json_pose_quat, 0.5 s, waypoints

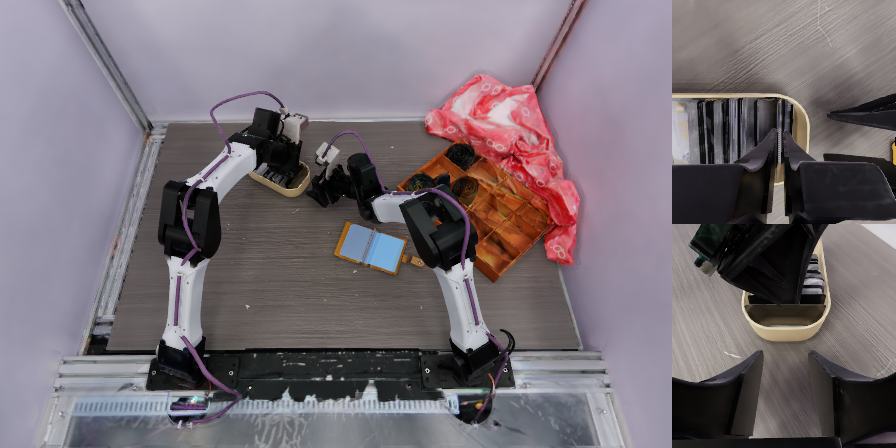R 478 41 47, 49 82 -30, 86 -51 -1, 49. L 522 93 57, 46 -44 -77, -53 -83 16, 6. Camera -158 -29 966, 49 1 -87, -1 -100 -2
{"right": {"position": [0.478, 0.041, 0.047], "rotation": [0.296, -0.703, -0.396, -0.512], "gripper": 0.049}, "left": {"position": [0.522, 0.093, 0.057], "rotation": [0.166, 0.911, -0.235, 0.295], "gripper": 0.006}}

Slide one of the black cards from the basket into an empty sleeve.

{"right": {"gripper": 0.050}, "left": {"position": [0.522, 0.094, 0.051], "rotation": [0.166, 0.910, -0.236, 0.296], "gripper": 0.007}}
